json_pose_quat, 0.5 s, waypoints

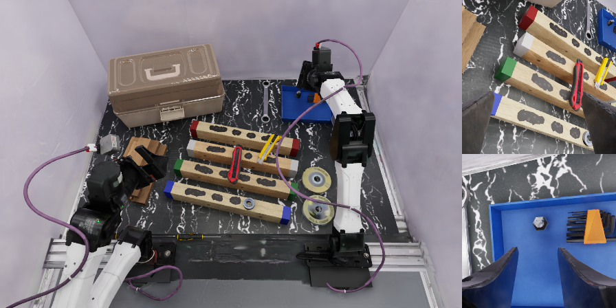R 633 -263 108, 76 0 -65, -14 -98 -16, 42. L 198 250 253, 92 -14 -36, 7 -85 52, 91. Camera -179 11 947, 51 2 -86, 1 -100 -2
{"right": {"position": [0.633, -0.263, 0.108], "rotation": [0.044, -0.904, 0.097, -0.415], "gripper": 0.042}, "left": {"position": [0.198, 0.250, 0.253], "rotation": [0.204, 0.806, 0.179, 0.527], "gripper": 0.091}}

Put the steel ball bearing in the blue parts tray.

{"right": {"position": [0.457, -0.171, 0.133], "rotation": [0.040, -0.905, 0.038, -0.422], "gripper": 0.070}}
